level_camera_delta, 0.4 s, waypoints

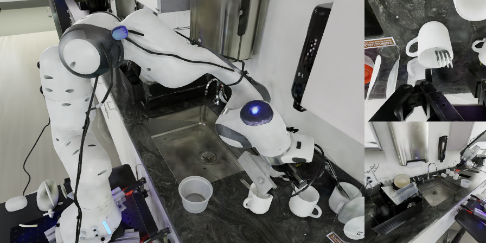R 343 601 537, 53 83 18, -32 -1 95, 46. Camera 780, 0 59 81, 100 0 0

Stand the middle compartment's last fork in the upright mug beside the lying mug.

R383460609500475504499
